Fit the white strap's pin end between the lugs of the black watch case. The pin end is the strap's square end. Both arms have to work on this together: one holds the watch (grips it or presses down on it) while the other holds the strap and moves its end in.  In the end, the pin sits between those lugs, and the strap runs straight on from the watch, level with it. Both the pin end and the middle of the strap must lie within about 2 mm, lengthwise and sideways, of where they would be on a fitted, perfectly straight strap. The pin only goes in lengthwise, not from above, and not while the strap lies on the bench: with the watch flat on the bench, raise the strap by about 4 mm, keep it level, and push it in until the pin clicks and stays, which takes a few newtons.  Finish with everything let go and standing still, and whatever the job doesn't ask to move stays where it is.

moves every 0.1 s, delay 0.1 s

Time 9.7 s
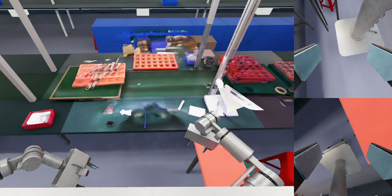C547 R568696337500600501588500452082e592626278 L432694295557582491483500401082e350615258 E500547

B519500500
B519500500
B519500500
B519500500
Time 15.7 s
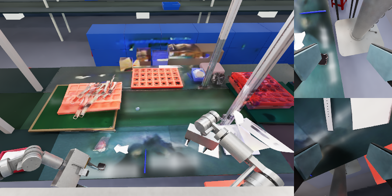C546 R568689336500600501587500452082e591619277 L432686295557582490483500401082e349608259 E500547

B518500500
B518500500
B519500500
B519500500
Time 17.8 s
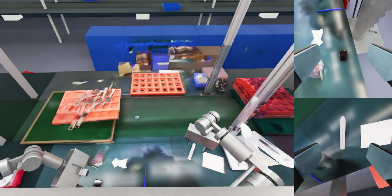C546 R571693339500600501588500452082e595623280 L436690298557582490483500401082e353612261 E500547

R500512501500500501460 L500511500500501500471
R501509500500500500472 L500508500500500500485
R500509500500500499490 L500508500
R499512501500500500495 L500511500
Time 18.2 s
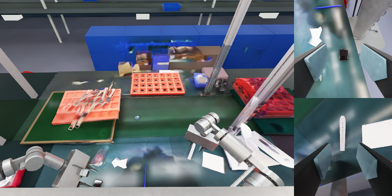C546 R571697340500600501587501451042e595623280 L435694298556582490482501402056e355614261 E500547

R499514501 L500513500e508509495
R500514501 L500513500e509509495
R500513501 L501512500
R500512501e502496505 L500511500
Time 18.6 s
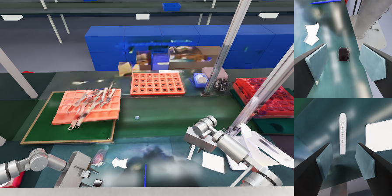C546 R572703340500600501587501451041e594623281 L435700298556582490482500402055e357616260 E500547

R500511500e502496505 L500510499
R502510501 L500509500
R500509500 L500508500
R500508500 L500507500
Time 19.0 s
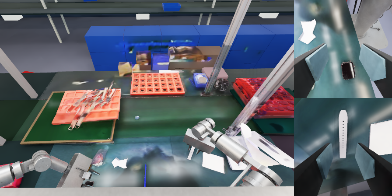C546 R571707340500600501587501451041e594622282 L435704298556582490482500402055e359618260 E500547

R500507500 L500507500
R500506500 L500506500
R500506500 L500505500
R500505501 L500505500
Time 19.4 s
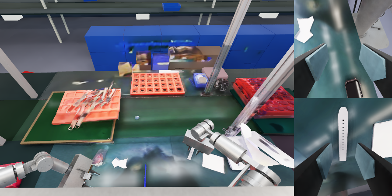C546 R571710340500600501587501451041e593622282 L435706298556582490482500402055e360619260 E500547

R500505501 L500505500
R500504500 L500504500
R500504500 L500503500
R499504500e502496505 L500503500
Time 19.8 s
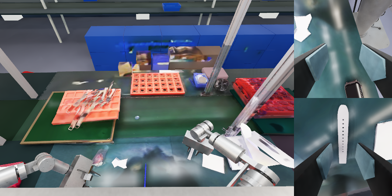C546 R572712340500600501587501451041e592621283 L435708297556582490482500402055e361619260 E500547

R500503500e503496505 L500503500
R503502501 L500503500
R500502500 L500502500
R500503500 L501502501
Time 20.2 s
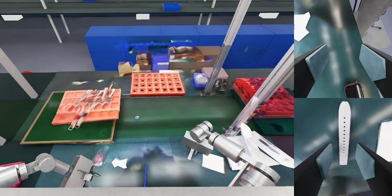C546 R571714340500600501587501451041e592621284 L435709297556582490482500402055e362620260 E500547

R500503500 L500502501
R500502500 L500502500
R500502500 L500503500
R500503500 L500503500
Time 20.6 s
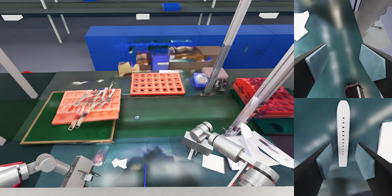C546 R571715340500600501587501451041e592620284 L435710297556582490482500402055e362620260 E500547

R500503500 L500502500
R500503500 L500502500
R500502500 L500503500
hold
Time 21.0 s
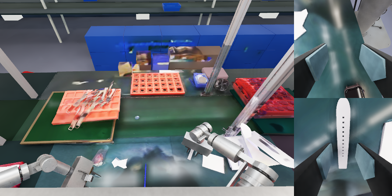C546 R572716340500600501587501451041e591620284 L435712297556582489482500402055e363620260 E500547

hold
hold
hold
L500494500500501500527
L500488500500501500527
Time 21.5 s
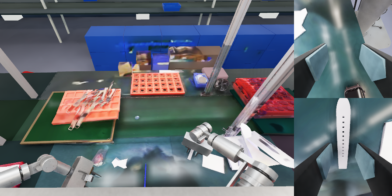C546 R571716340500600501587501451041e591620284 L436711297557582489481500402068e362620260 E500547

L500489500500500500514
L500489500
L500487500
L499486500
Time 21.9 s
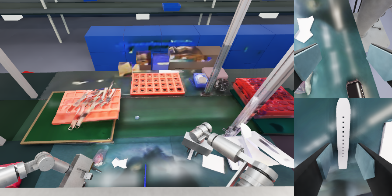C546 R571716340500600501587501451041e591620284 L436705298557582490482501402082e360618260 E500547

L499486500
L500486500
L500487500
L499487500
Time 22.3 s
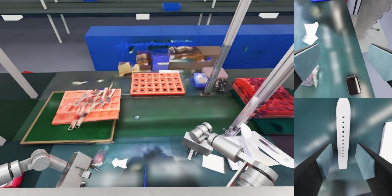C546 R571716340500600501587501451041e591620284 L436699298557582490482501402082e358616260 E500547

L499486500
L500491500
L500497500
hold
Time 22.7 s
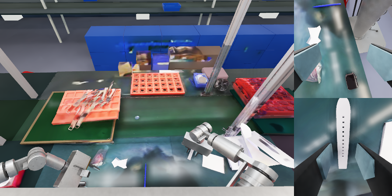C546 R571716340500600501587501451041e591620284 L435696298557582490482501402082e356615260 E500547

hold
hold
L495502499500498500472
L490505498500496500472
L487507497500496500486
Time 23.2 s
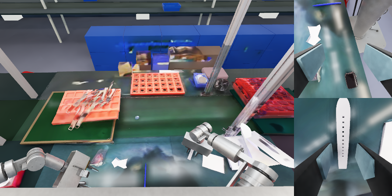C546 R571716340500600501587501451041e591620284 L433697298557582491484501401058e355614259 E500547

L487506498500496500500
L487506498500496500500
L487506498500496500500
L487506498500496501500
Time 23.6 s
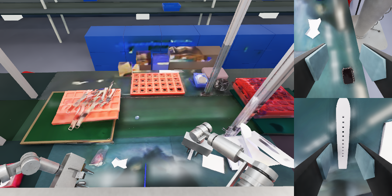C546 R571716340500600501587501451041e591620284 L428699297558582495490501400055e352613255 E500547

L492504498
L492504498500498500500
L489505499500497500500
L487506498499497500500
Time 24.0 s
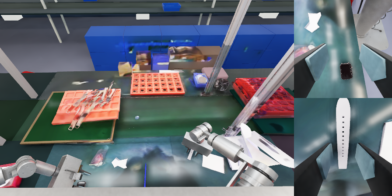C546 R571716340500600501587501451041e591620284 L424701297557582497494501400055e351612253 E500547

L487506498499497500500
L488506499500497500500
L490505498500497500500
L491505498500497500500
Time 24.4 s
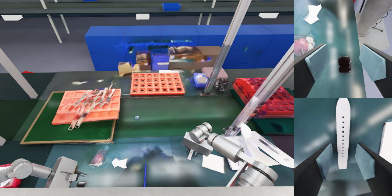C546 R571716340500600501587501451041e591620284 L420703296558582499499500400055e349611251 E500547

L492505499500498500500
L493505499500498500500
L494505499500497500500
L494504499
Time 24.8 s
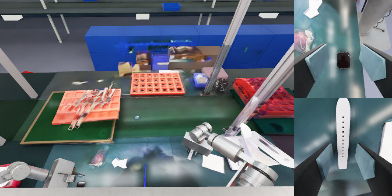C546 R571716340500600501587501451041e591620284 L417705296558582502503500400055e348611249 E500547

L494504499500498500500
L495503499
L496503499
L498502500
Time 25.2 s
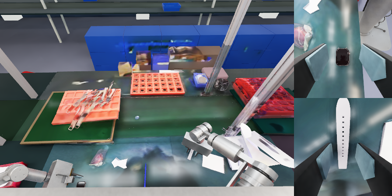C546 R571716340500600501587501451041e591620284 L414707295558582503504500400055e348611248 E500547

L499502500
L499503500500499500500
L499504500
L500503500
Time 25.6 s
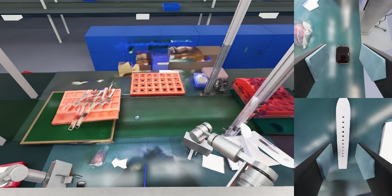C546 R571716340500600501587501451041e591620284 L414708295557582503505500400055e348611248 E500547

L500502500
L500503500
L500503500
L499502500
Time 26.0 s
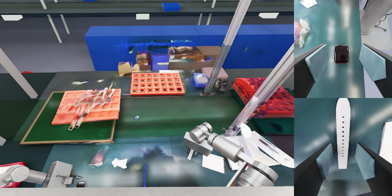C546 R571716340500600501587501451041e591620284 L414709294557582503505500400055e349612248 E500547

L499502500
L500503501
L500503500
L500502500
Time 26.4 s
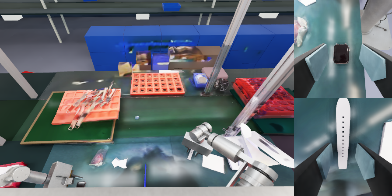C546 R571716340500600501587501451041e591620284 L413711294557582503505500400055e349612248 E500547

L500502500
L500503501
hold
hold
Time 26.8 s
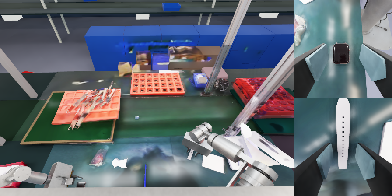C546 R571716340500600501587501451041e591620284 L413712294557582503505500400055e350613248 E500547

hold
hold
R499501500500501500495 L500500500500499500495
R499502501500501500495 L500502501500499500495
R499502501500500500491 L500503501500499500495
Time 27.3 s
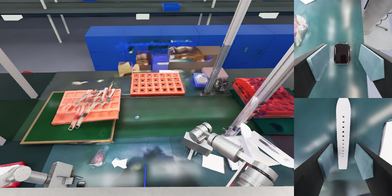C546 R571716340500600501587501451037e591620284 L413712295557582503506500400051e350613248 E500547

R499501500500500500492 L499502502
R499501500 L499502502
R500502500 L500502501
R500502500 L500502501
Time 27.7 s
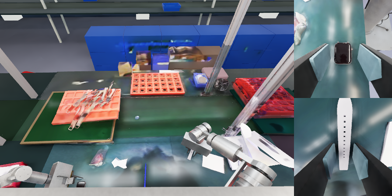C546 R571717341500600501587501451030e590620285 L413713295557582504507500400049e351614248 E500547

hold
R499501500 L500502501
R499501500 L500503501
R500502500 L500502501
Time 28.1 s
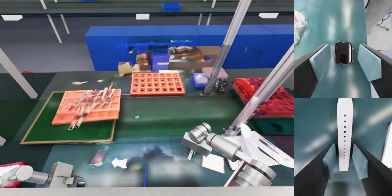C546 R571717341500600501587501451030e589619285 L413714296557582504507500400049e351614248 E500547

R500502500 L500502501
L500502501
R500501500e501496505 L500502500
R500502500e501496505 L500502500
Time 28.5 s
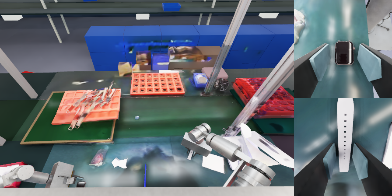C546 R570718340499600501587501451030e589619285 L413715296557582504507500400049e352615249 E500547

R502501501500500499495 L500501500500499500495
R500500500500500500495 L500500500500499500495
R500500500500500500491 L500500500500500500491
R498501499499500500491 L500500501500500500491
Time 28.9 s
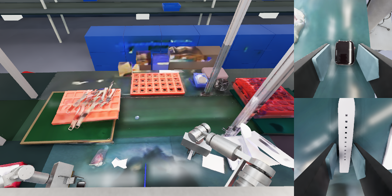C546 R571718341500600501587501452022e589618286 L413715296557582504507500400041e352615249 E500547

R499500500500500500491 L500500500500500500491
R499500501500500500491 L500500500500500500491
R500500499500500500492 L500500500500500500491
R501500500500500500492 L500500500500500500491
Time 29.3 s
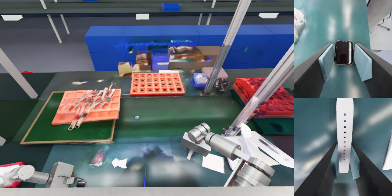C546 R570718341500600501587501451017e589618286 L413715296557582504507500400034e352615249 E500547

R501501500500500500495 L500500500500500500495
R500499500500500500505 L500500500500500500495
L500500500500500500495
L500500500500500500505
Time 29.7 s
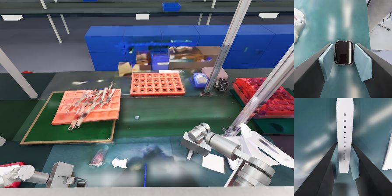C546 R570718341499600501587501451017e589618286 L413715296557582504507500400034e352615249 E500547

hold
hold
R500496500 L501494500
R499491499500501500500 L502488500
R499493500 L501491500
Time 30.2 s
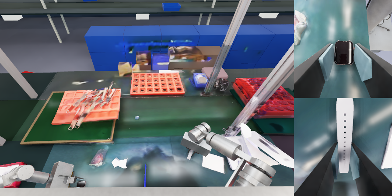C546 R570716341500600501587501451017e590619286 L414712297557582505507500400034e352614249 E500547

R499496498500503500500 L505494500
R498495497500504500500 L510494501
R497494497500504500500 L512493501
R497494497500504500500 L512492501500499500500
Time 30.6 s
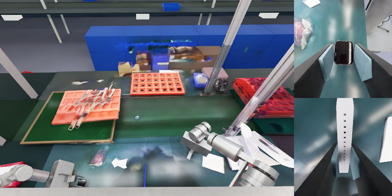C546 R569714340500600500584500446017e592620284 L416710298557582505508501400034e351613248 E500547

R496494496500504500500 L512492500
R497496497 L510494500
R497498497500502500500 L511497500
R497499496500504500500 L513499501
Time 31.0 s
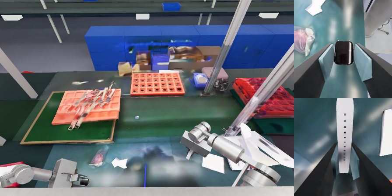C546 R568712338500600500582500443017e593621283 L421707298557582505509501400034e352614248 E500547

R496499496500504500500 L514499501
R496500496500503500500e505500499 L515499501500499500500
R496500495500503500500e505500499 L515499501
R498499496500503500500 L515499501
